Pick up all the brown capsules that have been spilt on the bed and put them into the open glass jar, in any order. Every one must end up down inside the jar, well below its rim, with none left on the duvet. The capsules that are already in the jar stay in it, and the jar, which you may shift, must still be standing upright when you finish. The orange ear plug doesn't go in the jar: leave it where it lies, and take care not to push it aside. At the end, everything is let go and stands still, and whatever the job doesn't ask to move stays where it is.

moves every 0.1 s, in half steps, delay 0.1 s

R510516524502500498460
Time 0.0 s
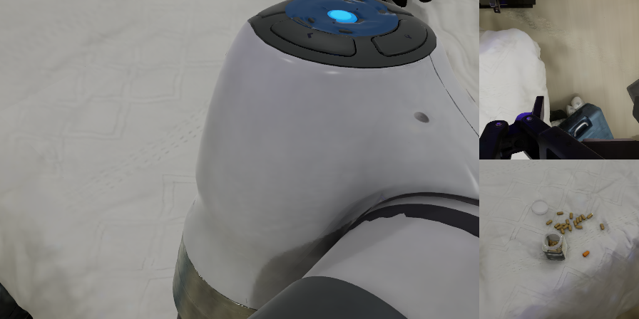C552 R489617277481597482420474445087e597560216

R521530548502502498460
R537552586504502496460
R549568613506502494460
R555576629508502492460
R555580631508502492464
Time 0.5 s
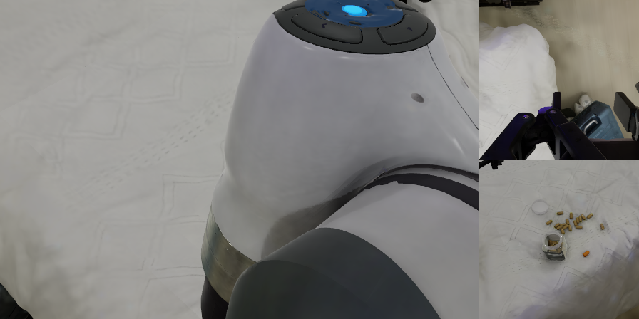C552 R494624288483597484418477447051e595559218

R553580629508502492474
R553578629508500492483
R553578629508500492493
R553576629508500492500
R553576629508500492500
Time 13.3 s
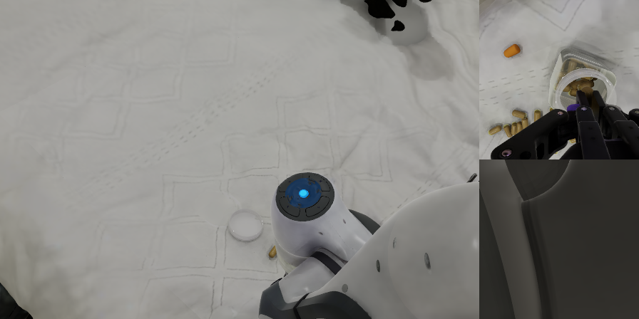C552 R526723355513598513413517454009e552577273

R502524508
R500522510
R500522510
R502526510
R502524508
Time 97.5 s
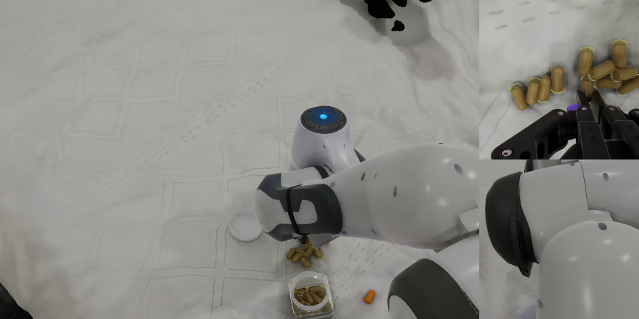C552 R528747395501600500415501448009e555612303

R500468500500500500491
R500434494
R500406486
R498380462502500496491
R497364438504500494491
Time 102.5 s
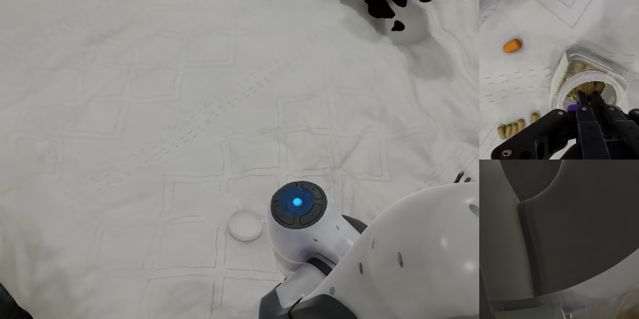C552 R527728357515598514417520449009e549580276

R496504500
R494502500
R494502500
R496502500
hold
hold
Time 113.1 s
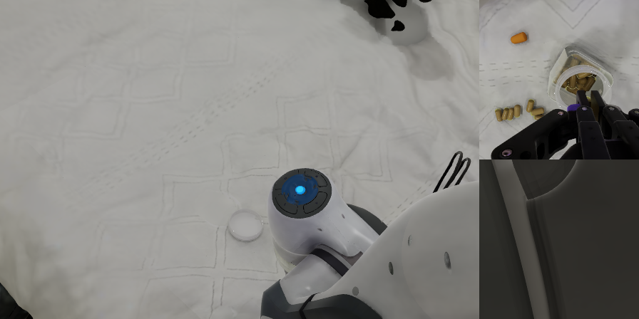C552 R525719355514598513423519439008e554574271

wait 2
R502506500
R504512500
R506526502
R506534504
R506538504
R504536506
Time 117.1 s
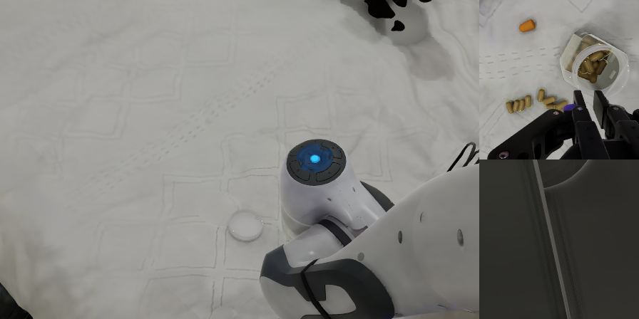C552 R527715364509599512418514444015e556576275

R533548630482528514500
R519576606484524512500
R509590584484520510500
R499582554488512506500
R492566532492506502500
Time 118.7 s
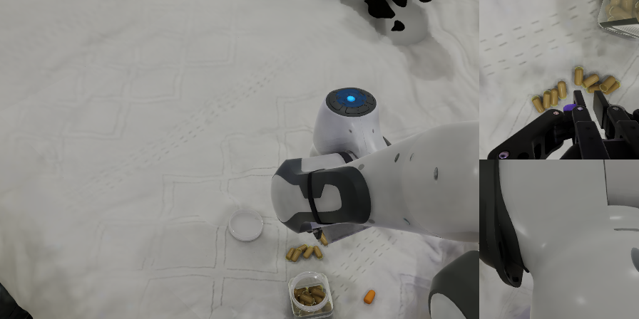C552 R534729387500600500409500459015e558594295

hold
hold
hold
R506516490500502500505
R512528480500502500505
R514552474
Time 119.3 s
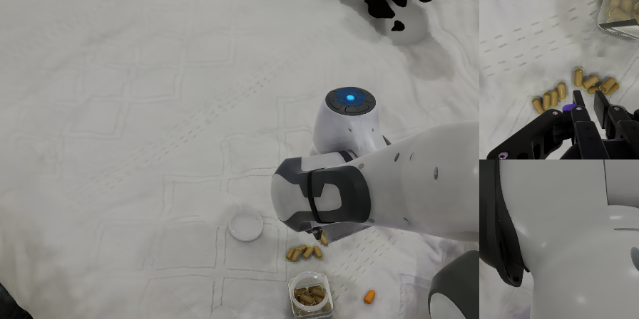C552 R534730387500600499409500459018e558595295

R514566474
R512568478
R508552486
R504542492
R502532496
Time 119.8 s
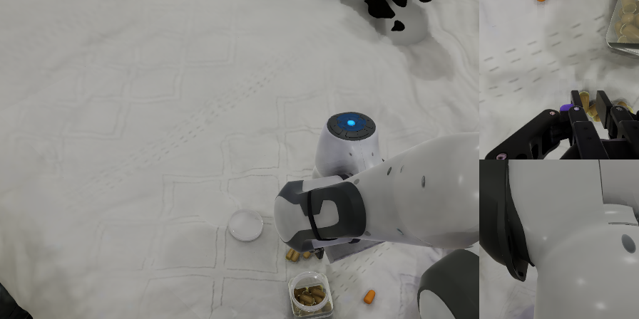C552 R536741383501600498408500460020e558599298

R500522500
R500518502
R500518504
R498514504
R498512506
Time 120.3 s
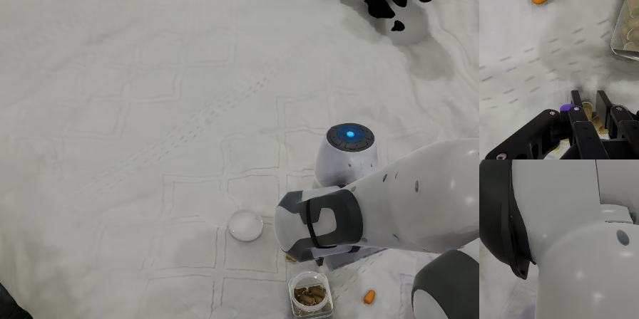C552 R536745382501600497408500461020e557601299

R498508506506498502500
R498504508506498502500
R496502512
R494502518
R492502522
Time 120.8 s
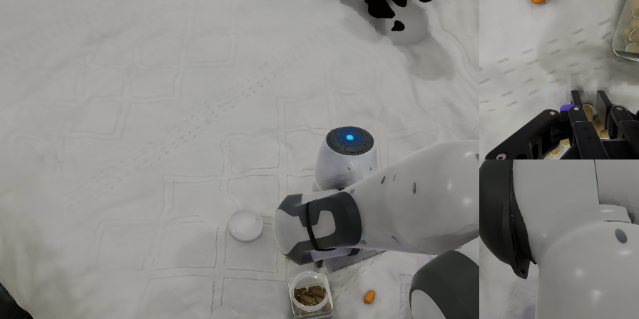C552 R536746382501600498408500461020e557602300

R490504524
R494504518
R496504512
R498502508
R498502506
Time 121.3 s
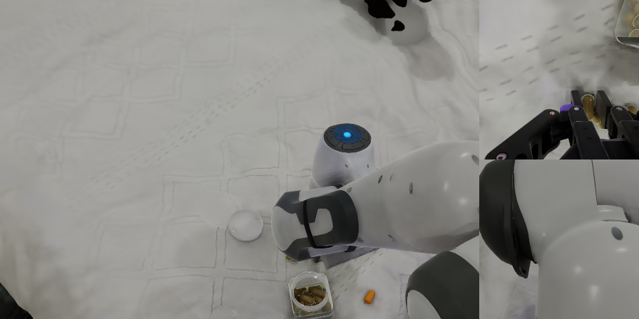C552 R535747385500600499408500460020e557604300

R498500504
hold
hold
hold
hold
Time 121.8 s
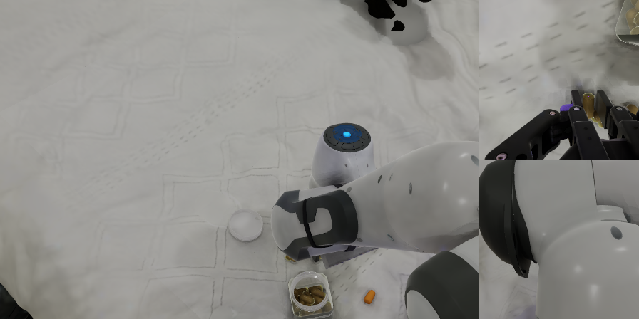C552 R535747385500600499408500460020e557604300

hold
R500502502502500500479
R500502502500500500479
R500502500500500500482
R500500500500500500491
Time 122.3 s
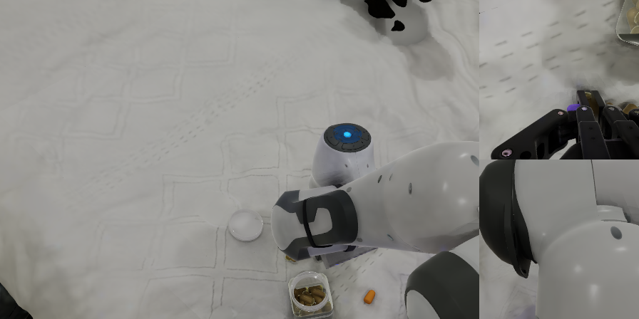C552 R535747385500600500408500460009e557604300

R500486500500500500491
R500472500500500500491
R500438496
R500406490
R496372468502500496491
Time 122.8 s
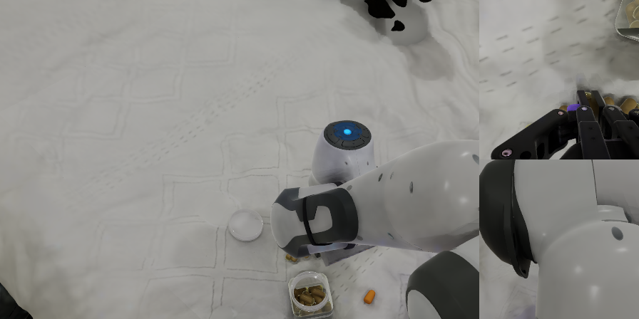C552 R534744387499600501408500460009e557602299

R495350440502500492491
R491350404504500486491
R489356376508502480491
R484384348510504478491
R482410332512506478491
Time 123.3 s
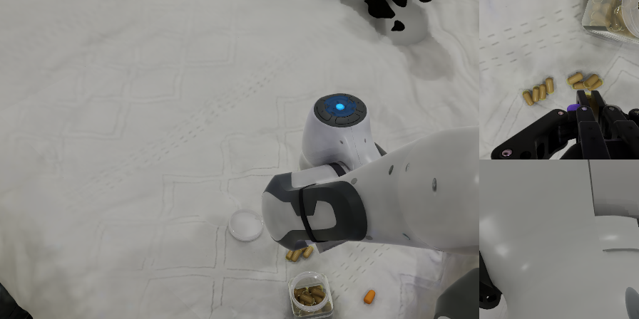C552 R529722381502600507409505458009e556587288

R488450342512506482491
R496482358512506486491
R509508398510506490491
R519520432506506494491
R524518462504506496491
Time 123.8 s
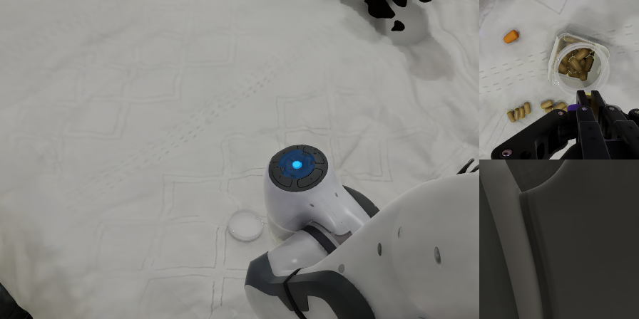C552 R522716359511599512410515459009e553575272

R526512480504506496491
R522504490504506496491
R516500492504504496491
R514498492502504496491
R512498492
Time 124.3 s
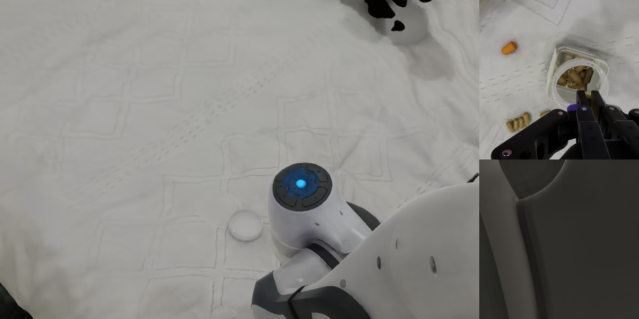C552 R524719356511599513410516459009e552575271

R512498492
R512498492
R512498492
R508496492
R504496494
R502494496
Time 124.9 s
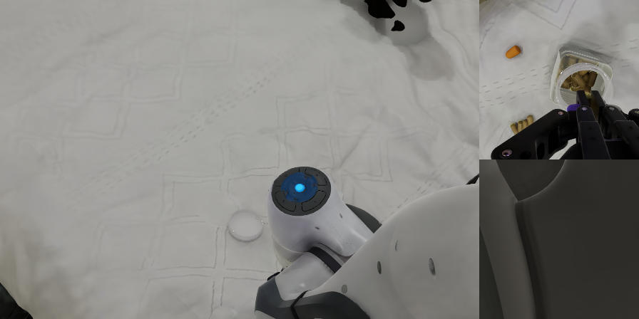C552 R525719355513598513410518461009e552575271

R500494498
R500494498
R500494498
R500496498
hold
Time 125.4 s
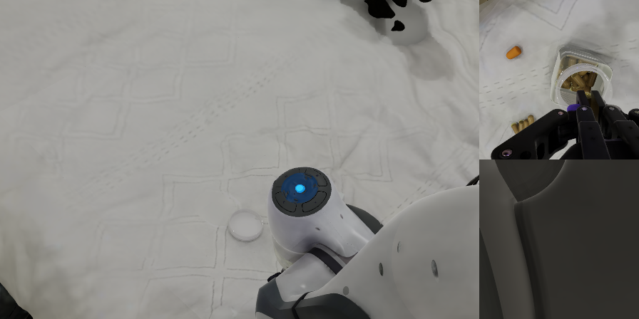C552 R525719355513598513410518461009e552575271

hold
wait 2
R502508502
R502514502
R504528504
R504538506
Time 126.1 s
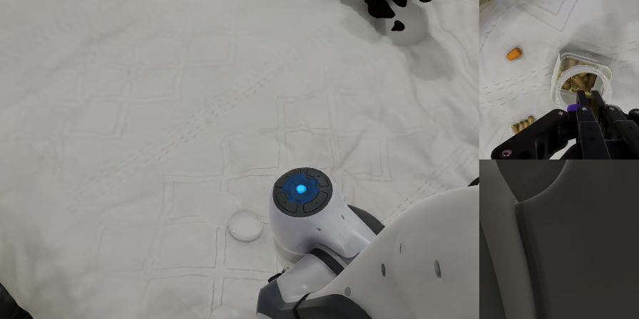C552 R526719354513598513409517461009e552575270

R504546510
R504546512
R502540512
R498536514
R496534514
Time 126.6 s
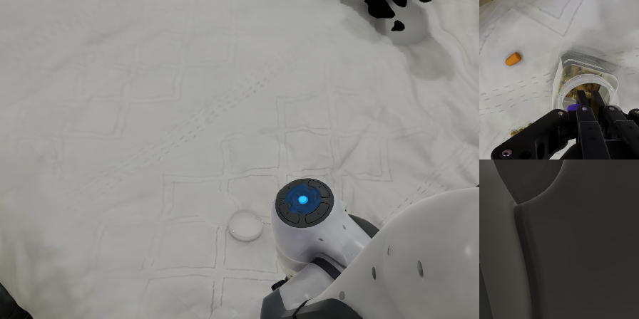C552 R527724354514598513410518461009e551577272

R494532514
R494530514
R492530514
R490526514
R490522516
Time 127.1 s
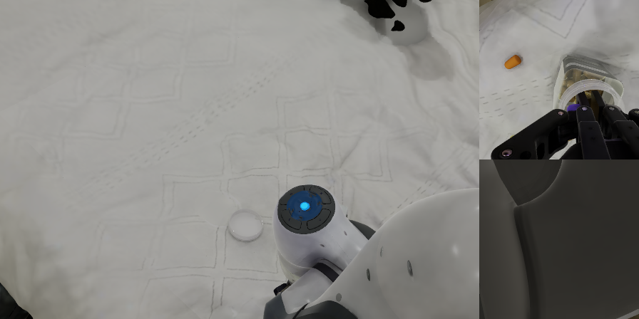C552 R528726354514598514410519461009e550578274

R488518516
R488516516
R488516514
R488516514
R490516512
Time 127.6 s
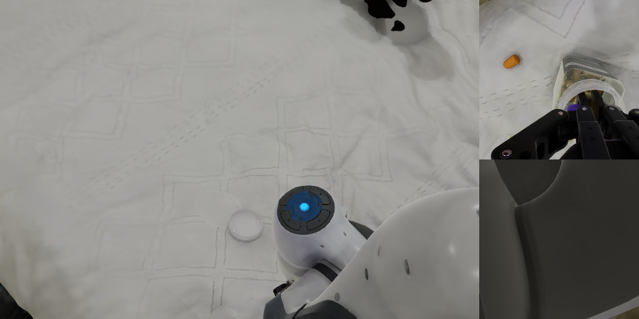C552 R528727355514598514410518461009e549579274

R494512510
R496508506
hold
hold
R500496498
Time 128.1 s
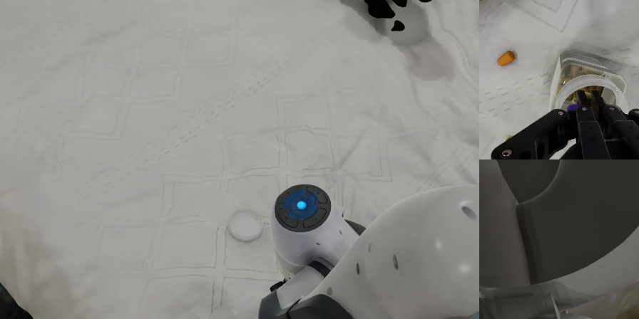C552 R527730356513598513409518462009e548581276

R502496496
R502496496
R502496496
R502496496
R502496496
R502496496
R502496496
R502496496
R502496496
R502496496
R502498496
R502498496
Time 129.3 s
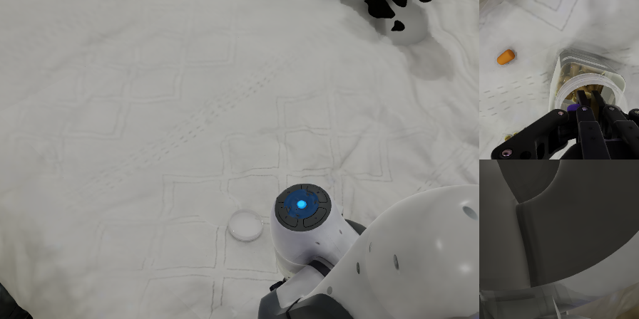C552 R526729356513598513410517461009e548581276

hold
hold
hold
hold
hold
R500500502502500500514
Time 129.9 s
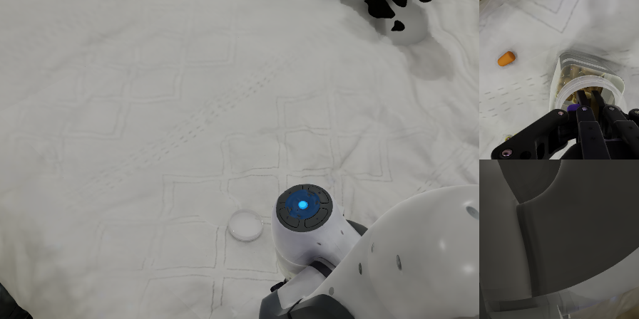C552 R527729356513598513410517461009e549580276

R500500502502500500507
R500486498502500500506
R498472494
R496448488
R496430484
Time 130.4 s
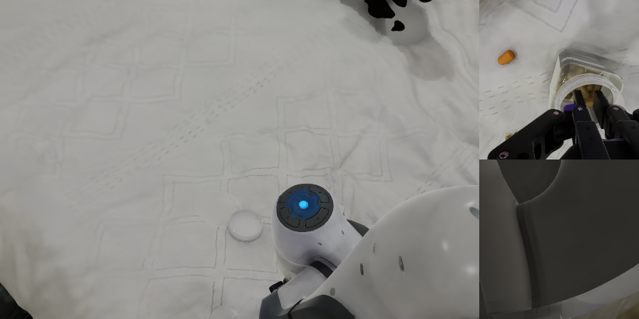C552 R526727356512598514409517461015e549579275

R506418510496498500500
R516412538494498500500
R529434582490494504500
R537460618486492506500
R538496636484490508500
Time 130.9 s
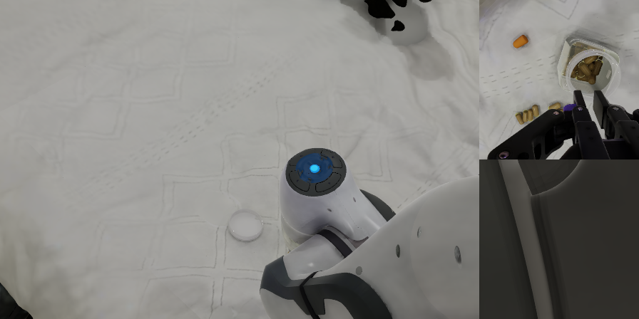C552 R527714361510599513410514459015e555574272

R534524642484490508500
R526556640482490508500
R520578636482488508500
R509590616484490508500
R503594596486492508500
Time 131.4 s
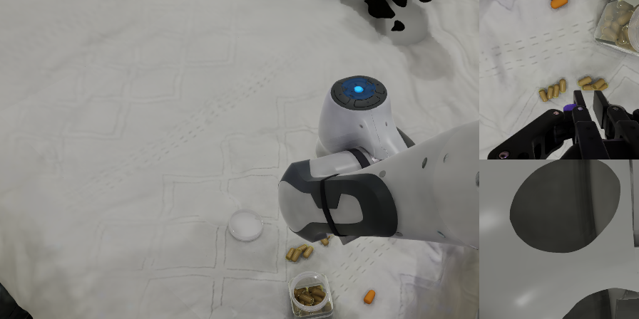C552 R536715383503600506412505452015e560582285

R495586568488494506500
R489574548492496504500
R486556532494498502500
R486542520
R488528514
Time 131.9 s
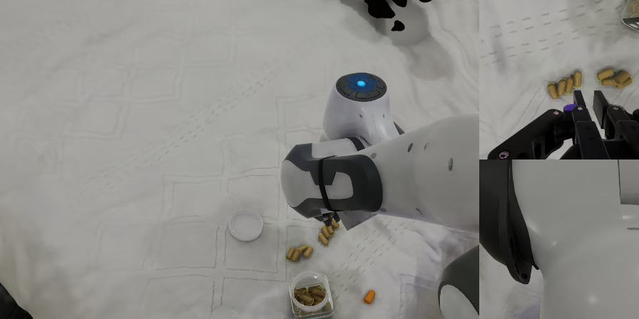C552 R538726392501600502414502449015e560594296

R492520512
R494516510
R494514510
R496514508
R498512506
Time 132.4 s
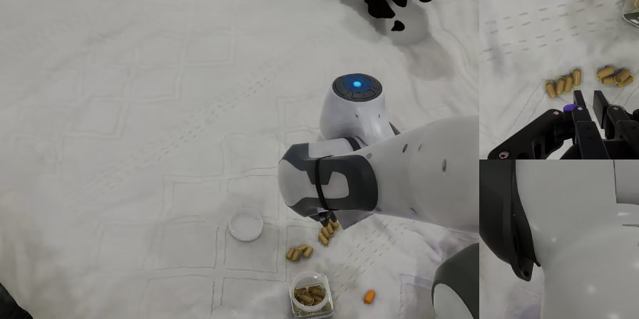C552 R537728393500600501414501449015e560596297

R498508504
hold
hold
R500496498
R500496498
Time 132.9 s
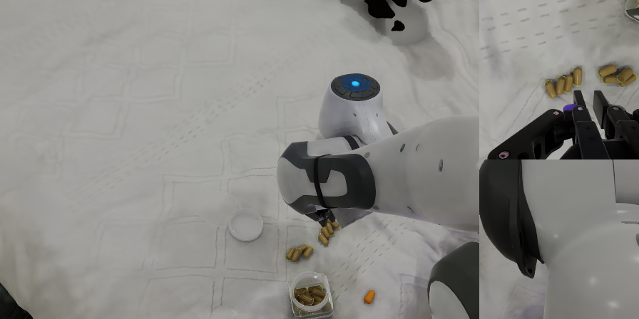C552 R536730394500600500414500449015e560598299

R502496496
R502496496
R502496496
R502496496
R502496496
R502498496
R502498496
R502498496
R502498496
R502498496
R502498496
R502498496
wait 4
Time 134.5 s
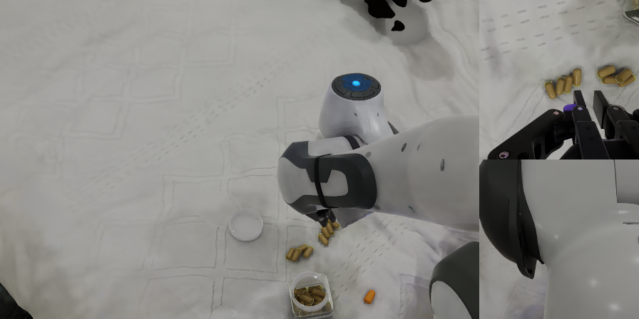C552 R537729394500600500414500449015e560598298

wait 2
R506514492500500500505
R512528484500500500505
R514552480
R512566486
R510572492
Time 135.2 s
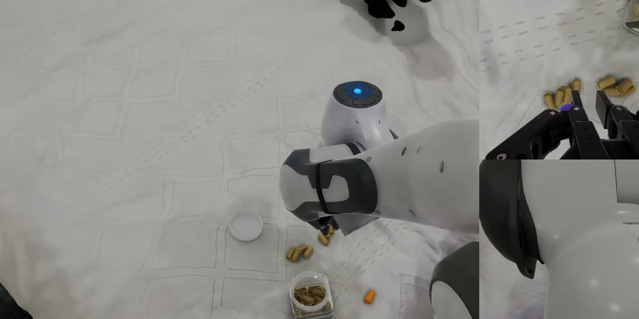C552 R538733391501600498414500449020e560598298

R504562502
R500556508
R496548514
R494538516
R492534518
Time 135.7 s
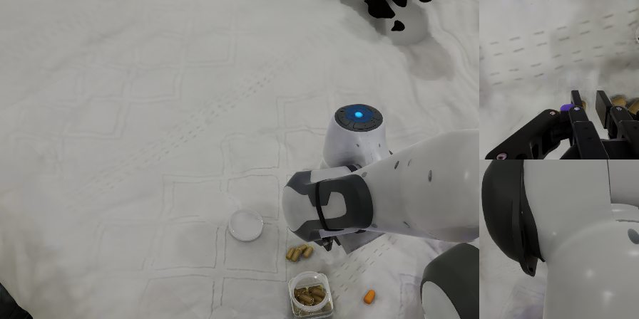C552 R540741388501600498414500450020e559601300

R490532518
R490530520
R490528520
R490524522
R490520522
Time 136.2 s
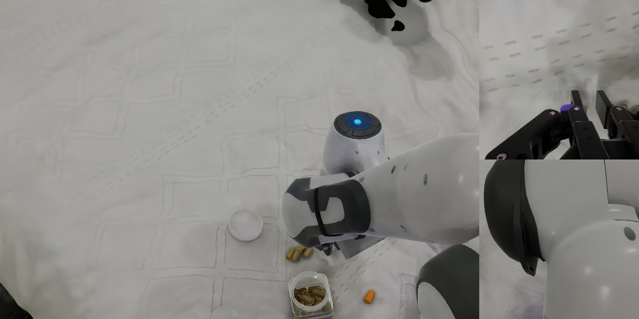C552 R540744387502600498414500449020e559603301

R488518526
R484518532
R482518536
R482520536
R484520532
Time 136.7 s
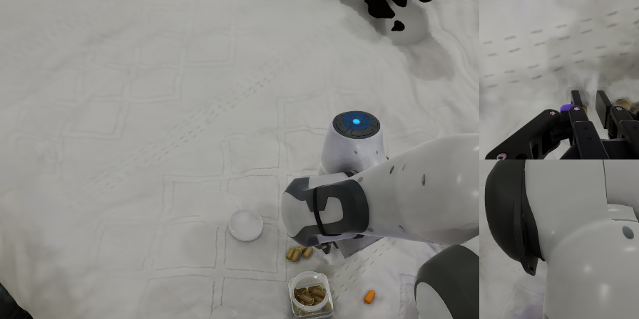C552 R539744388501600499414500449020e559604301

R486520526
R488518522
R490518520
R490516518
R492514516
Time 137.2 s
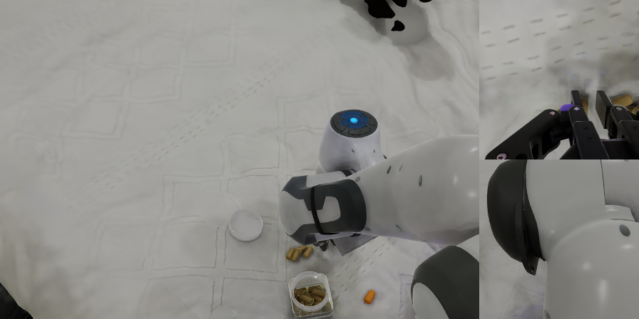C552 R538745390501600500414500449020e559605302

R496512512
R498506506
hold
hold
R500496496
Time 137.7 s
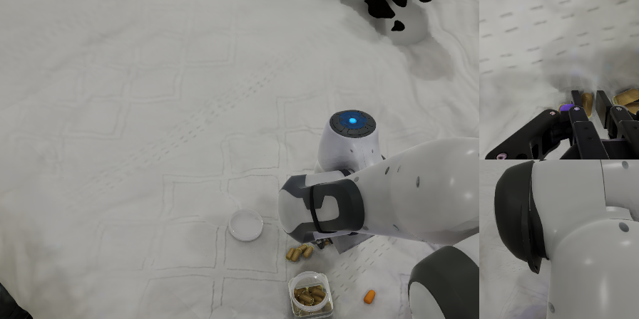C552 R538747393500600500414500450020e559608303

R500496496
R500496496
R500496496
R500496496
R500496498
R502496498
R502496498
R500496498
R500496498
R502496498
R502498498
hold
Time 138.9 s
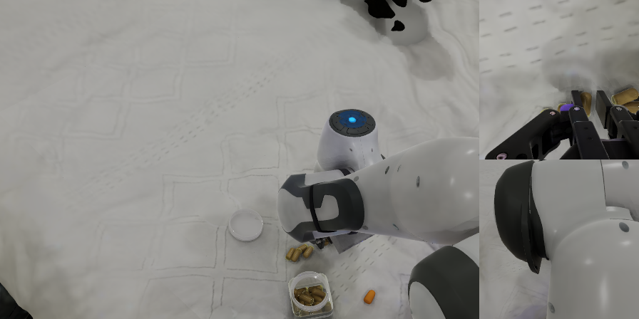C552 R537747392500600500414500449020e559608303

hold
hold
hold
R502502496500502500479
R502502496500502500479
